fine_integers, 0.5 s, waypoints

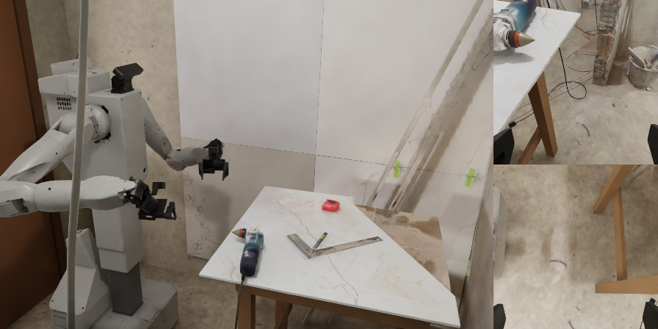R 451 -342 138, 14 64 -76, 99 -3 15, 89. L 500 26 165, 27 -90 -35, -96 -30 2, 89. Base. Camera 1204 -1666 893, -29 89 -34, 95 31 0
45086,-34216,13750,-18481,-18880,-8340,8918,50018,2622,16538,17244,-12536,11802,8926,0,0,0

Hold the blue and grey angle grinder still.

45320,-34662,14441,-18120,-19367,-7940,8918,50112,1400,17056,16823,-12862,11480,8925,-3,0,-2
